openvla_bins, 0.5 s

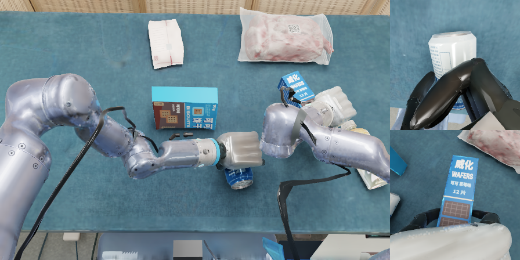R 278 -49 860, -30 2 95, 83 -49 27, 46, tips -5 90 122, -18 129 142, -25 76 98, -38 82 79, -53 78 68. L 102 85 868, -3 47 88, 99 -10 9, 64, tips 4 83 130, 18 137 142, 25 80 93, 39 85 77, 54 82 65. Camera 854, 2 -46 -89

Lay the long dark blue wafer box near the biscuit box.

128 128 128 128 128 128 0 128 128 128 128 128 128 128 128 128 128 128 128 128 128 128 128 128 128 128 128 128 43 128 128 128 128 128 128 128 128 128 128 128 128 128 128 128
